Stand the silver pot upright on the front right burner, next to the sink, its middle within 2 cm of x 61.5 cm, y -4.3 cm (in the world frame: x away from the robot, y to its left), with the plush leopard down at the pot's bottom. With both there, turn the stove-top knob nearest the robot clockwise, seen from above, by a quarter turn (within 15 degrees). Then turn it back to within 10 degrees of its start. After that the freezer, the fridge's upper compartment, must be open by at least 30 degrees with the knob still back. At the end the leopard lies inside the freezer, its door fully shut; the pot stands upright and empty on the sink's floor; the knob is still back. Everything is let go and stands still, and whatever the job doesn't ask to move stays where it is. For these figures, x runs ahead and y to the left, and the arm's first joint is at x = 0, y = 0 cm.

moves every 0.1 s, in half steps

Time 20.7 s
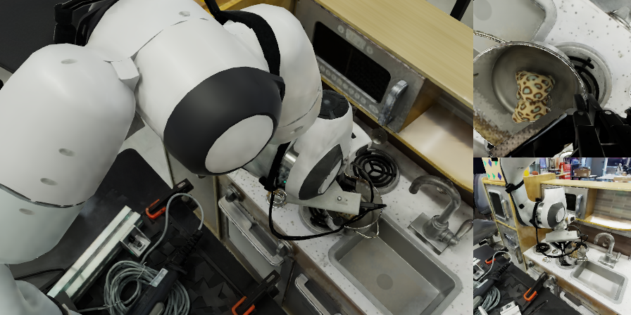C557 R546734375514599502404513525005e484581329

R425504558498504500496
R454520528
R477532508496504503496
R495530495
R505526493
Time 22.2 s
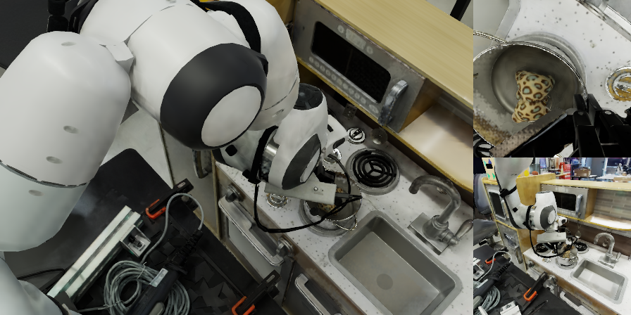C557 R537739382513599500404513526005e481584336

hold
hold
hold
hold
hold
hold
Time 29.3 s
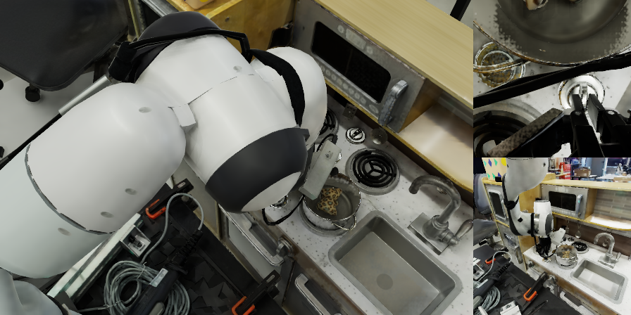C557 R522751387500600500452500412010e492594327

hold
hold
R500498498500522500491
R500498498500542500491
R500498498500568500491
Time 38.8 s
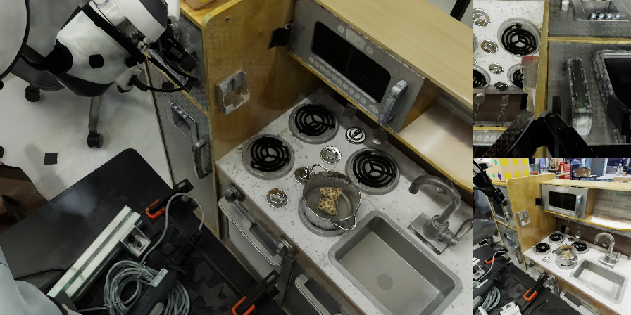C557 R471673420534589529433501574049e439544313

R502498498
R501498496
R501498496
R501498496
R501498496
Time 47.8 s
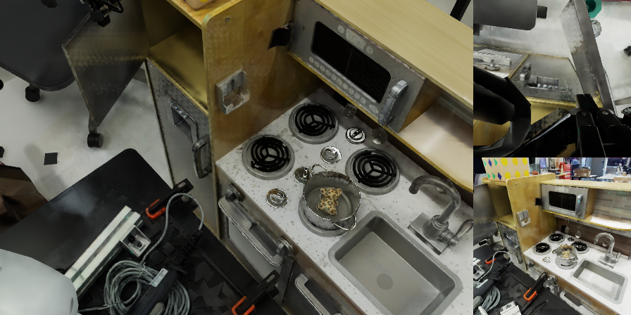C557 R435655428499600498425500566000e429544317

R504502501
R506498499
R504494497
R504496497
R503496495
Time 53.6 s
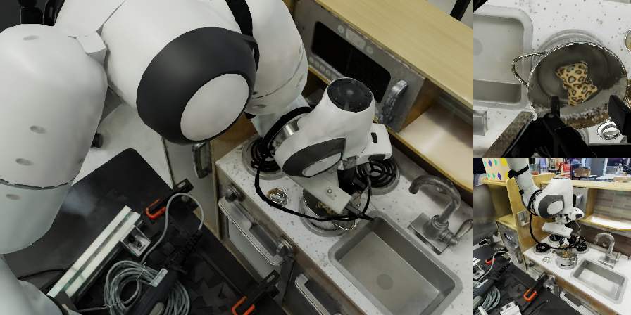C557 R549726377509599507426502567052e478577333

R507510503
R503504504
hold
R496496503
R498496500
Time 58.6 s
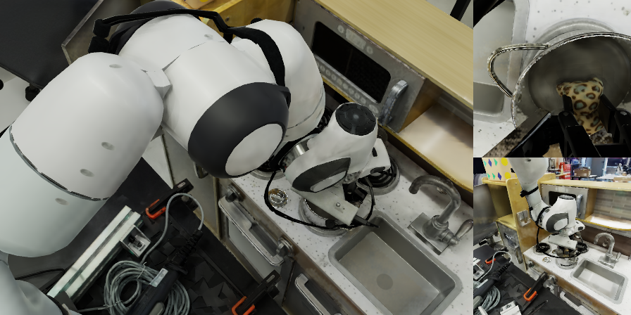C557 R553743381506599509419500559029e486592335

R455346484501510496500
R425334478501520496500
R384342477500536500500
R356356476498546500500
R341366475496552501500
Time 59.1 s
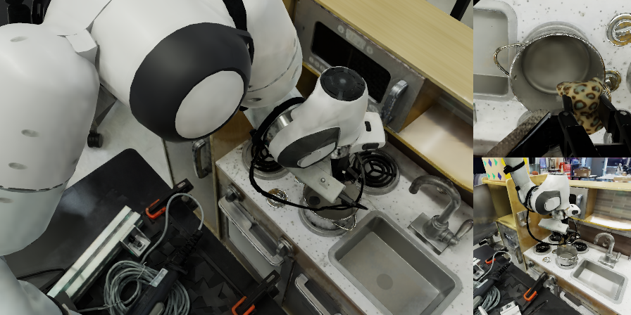C557 R544720382509599509428500569029e474573332

R337370475498556500500
R339372475500558500500
R343372472502560500500
R345372470502560502500
R342374468503560504500
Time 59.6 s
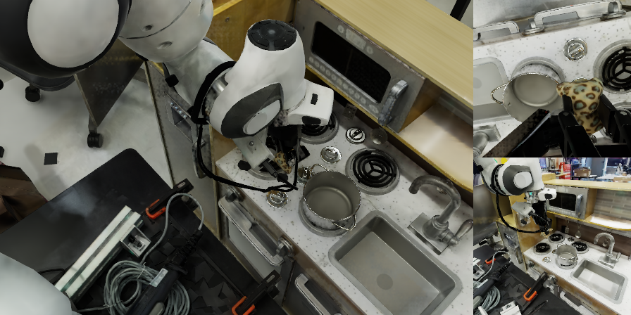C557 R521701383514599504453503588029e451555329

R340378469503558506500
R339382471505558505500
R346394478509550505500
R353408483511542502500
R367430495512526498500
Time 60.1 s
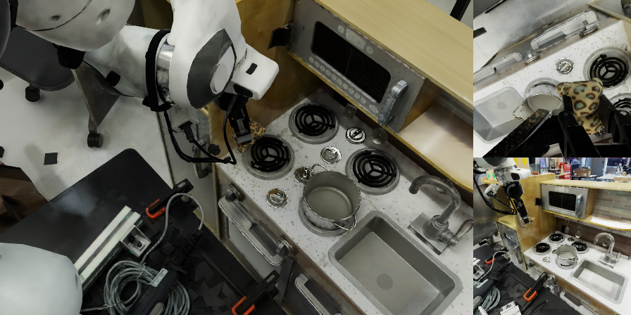C557 R499683384518598500479504598029e439544311

R381448502513514494500
R397472516514496487500
R411490526513484483500
R421506536515474479500
R430514543516468477500
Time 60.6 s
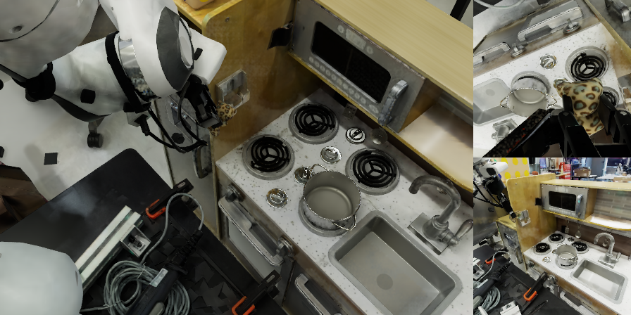C557 R486679390532594509470501595029e436541304

R435520546516466475500
R441524547514464475500
R444526550514464477500
R447526556514462475500
R448524562514462475500
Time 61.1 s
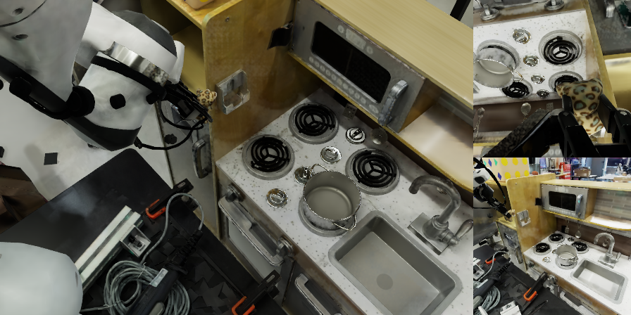C557 R479682399546585526446504584029e435543310

R446526564514462475500
R442526565514462475500
R442524565514462473500
R442524565514462473500
R442524563514462473500
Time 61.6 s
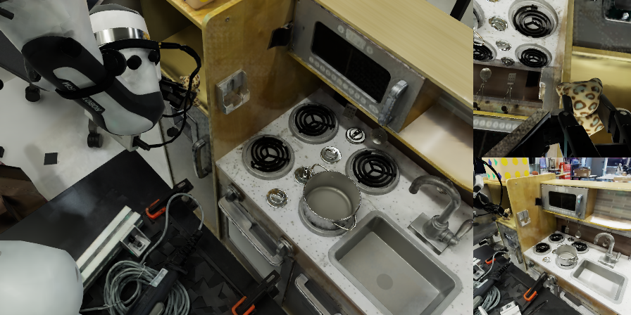C557 R472685411552572545426511567029e432546320

R443524559512460474500
R443524557511460472500
R444524552512462474500
R446524550512462474500
R453522534509470480500
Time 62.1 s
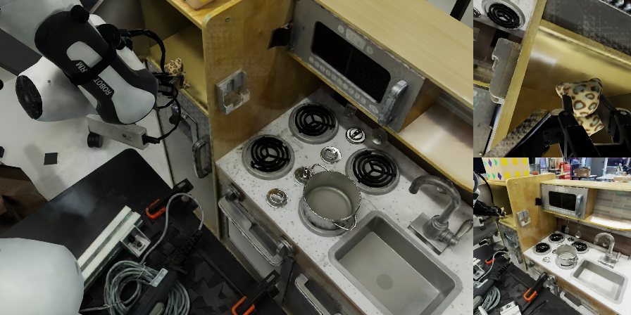C557 R465688423551558564415524546029e429550329

R461518523506478487500
R473512507503488495500
R481506497
R484502491
R486502488
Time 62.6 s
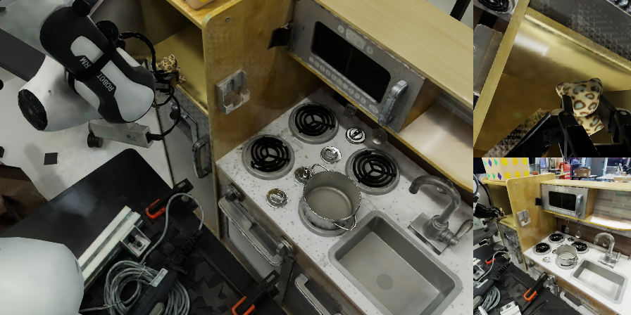C557 R462690427549554568413528540029e428552333

R485502486
R485502486
R487502484
R491502485
R498500486
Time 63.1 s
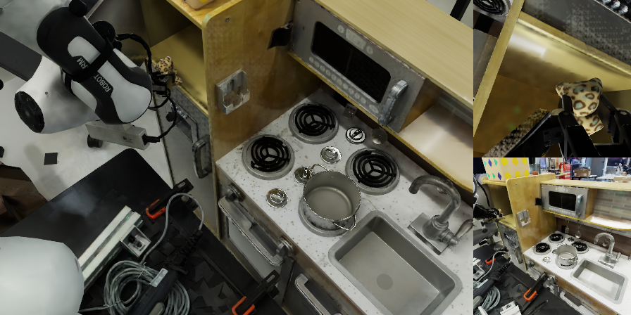C557 R460691426548555569412526540029e427552333

R502496489
R505492495
R504492497
R502490500
R500492500
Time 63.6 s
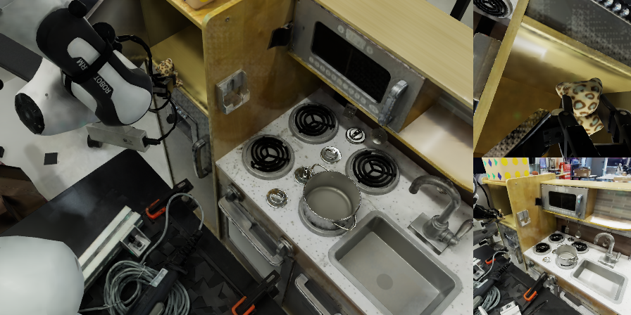C557 R461691425548555568412526541029e427552333

R498494500
hold
hold
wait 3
R513504516
R524508530
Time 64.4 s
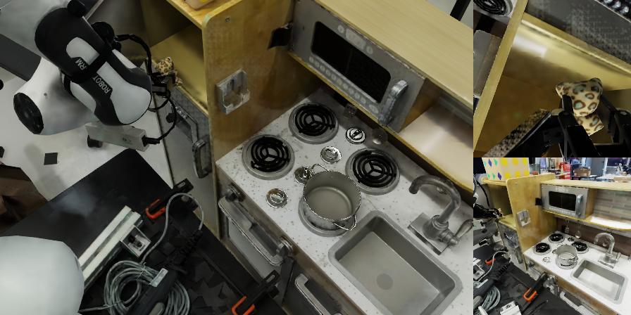C557 R461690425548554569412526541029e427552333

R547516563
R569526594
R585542613
R591556624492502503500
R576570609492500503500e556582592
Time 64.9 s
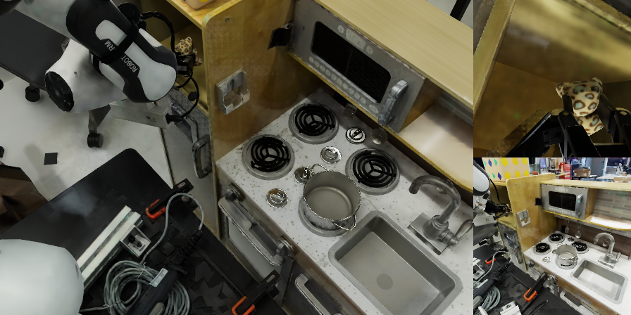C557 R473689440550551570413527542029e430557339

R558578589492500503500e559582581
R533584563490498504500
R518584544491498506500
R508572533493498505500
R502560526493498505500
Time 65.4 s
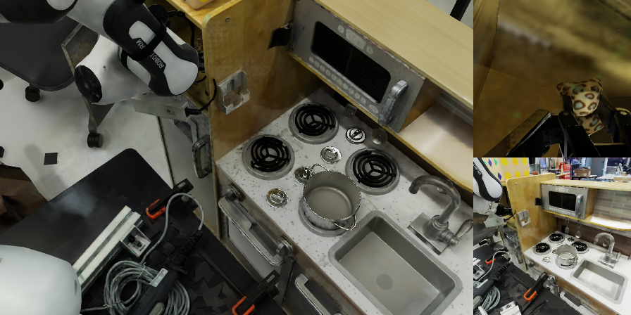C557 R479698449550552569414528542029e436565348

R499544520495498505500e532532521
R500534514495498505500e531524515
R502528510495498505531
R506524509494498503531
R504522510494498503529
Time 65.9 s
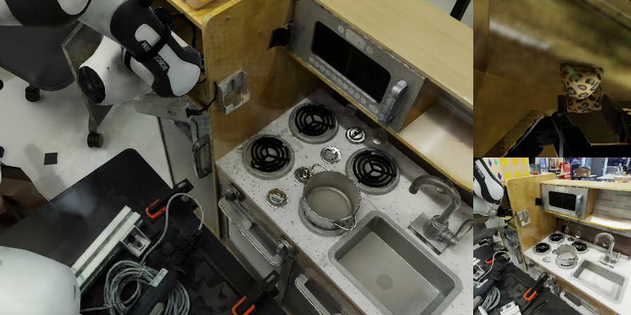C557 R479700450549552569413527542039e438567349

R501524508494498503520
R501524506494500503512
R501520504
R500512502
R500504502
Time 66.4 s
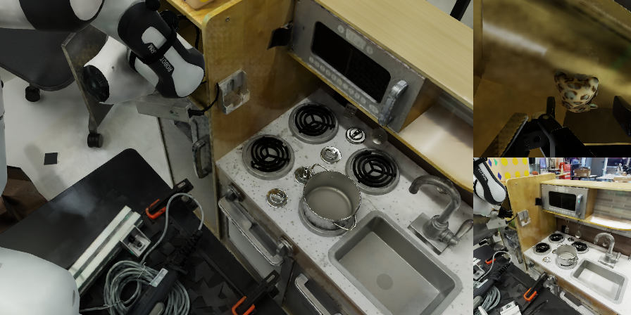C557 R479703451548555569413527540059e440569351

hold
R500496498
R499496496
R499496496
R499496496
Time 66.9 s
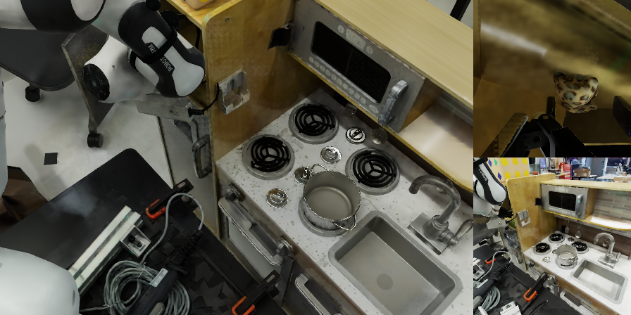C557 R479703451548555568413527540059e440569351

R491488485
R484480476
R470462454500502502500
R458444434501504504500
R455430416496512513500e486418419
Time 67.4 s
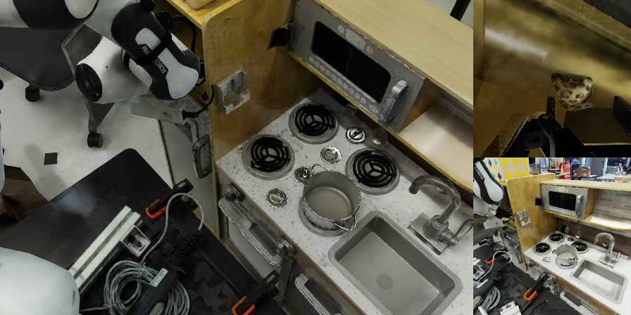C557 R476701447548557567413525542059e439566348

R453420405493518519500e486412407
R458416398489526528500
R467416394487530533500
R471420393488532535500
R475424391488534535500
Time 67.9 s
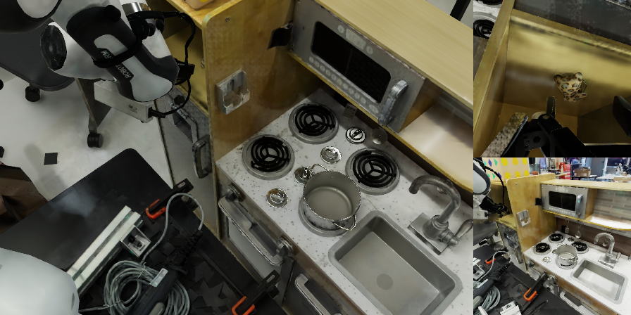C557 R467689433545571553417511555059e437554334

R477430392485534533500
R477434392485534533500
R482446408488526526500
R488458421493520517500
R498474440495512509500
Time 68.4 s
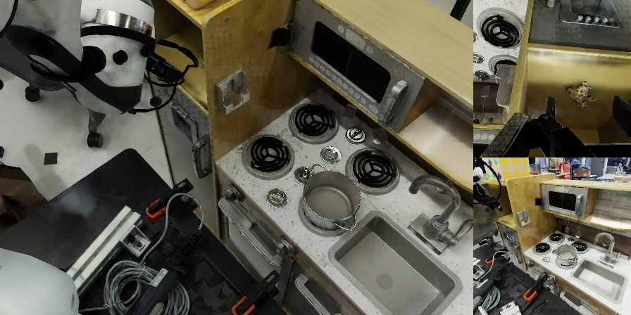C557 R463680421538583541426501568059e435546320

R502488453497508505500
R504496465
R507498472
R508500476
R508498478
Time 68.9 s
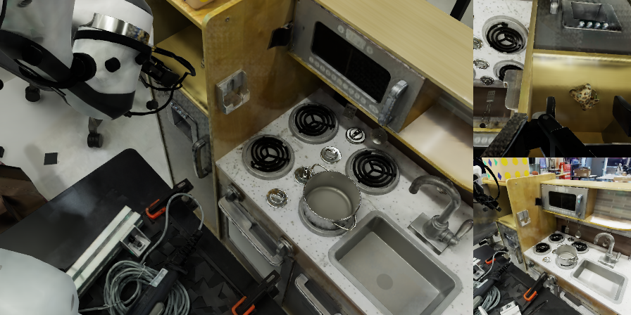C557 R462679418538584539428500569059e434545317

R507498481
R504496487
R501496494
hold
hold
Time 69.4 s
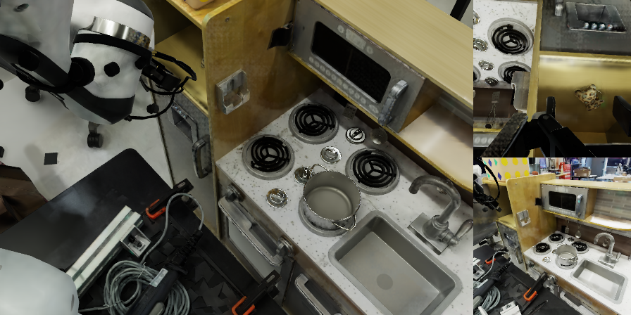C557 R463678416538584539428500570059e434544315

hold
hold
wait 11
R503478504500500498491
R503456506500500498491
R505408507502498498474
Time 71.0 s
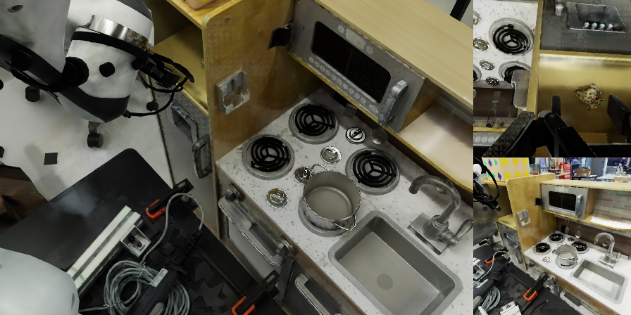C557 R463677417538584538429501570049e433544313

R507368507504496497482
R506338501503496495465
R504328489503496495475
R487346484498498500472
R471370485495500505481
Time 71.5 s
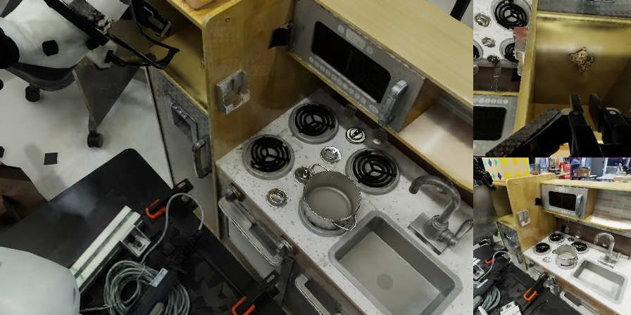C557 R465653421538584539428501570012e430540299

R442416496485504517488
R420454510478508524500
R403480527471510531500
R397496540469512534500
R397504550467514534500
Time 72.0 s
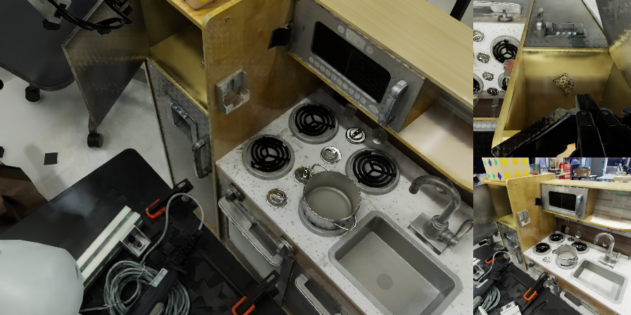C557 R447643421522595523433498574000e428540295

R400510558465514534500
R403512561463516535500
R402512566464516537500
R417520561469514530500
R433530556474512525500
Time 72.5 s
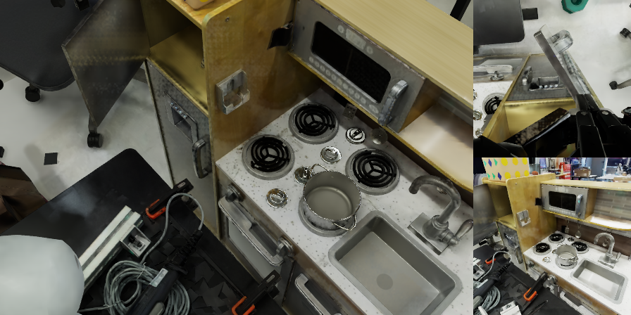C557 R428645427501600502439499580000e426542311

R463548543484508515500
R485562531491506508500
R528556507498506498500
R557544492505508491500
R596528477512510486500
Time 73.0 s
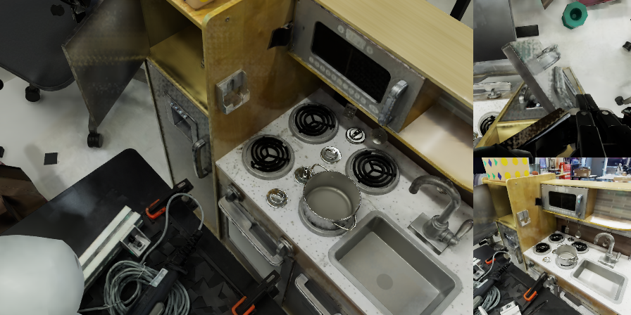C557 R424656430496600495442502582000e425546321

R623516460515512479500
R642508453520514474500
R650504450521514470500
R649506458526512465500
R646508467528508461500
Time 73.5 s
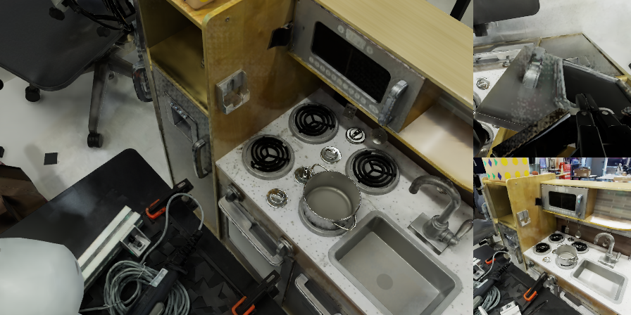C557 R449659426512599505446502584000e428544315

R635508483528504461500
R625506495528502463500
R598502503523502472500
R575498509519502480500
R549494512514504487500
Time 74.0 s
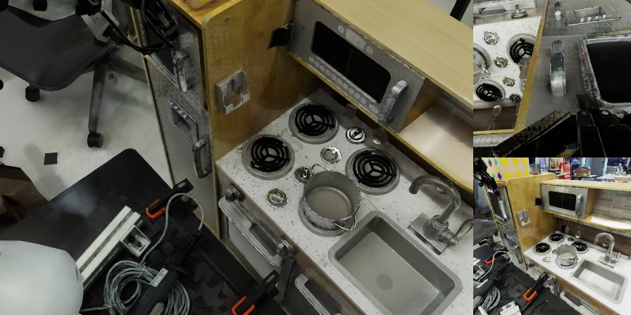C557 R468661425531594516446503584000e431543313

R535494514513504492500
R522496512509504494500
R518498509508502497500
R516498509508502497500
R516496509508502497500
R516496507508502497500
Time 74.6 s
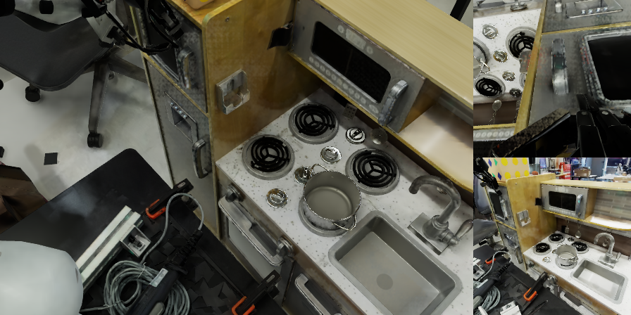C557 R470660426533593518446503584000e431543313

R516496507508502497500
R513498506506502499500
R509500503
R509498503
R509496503
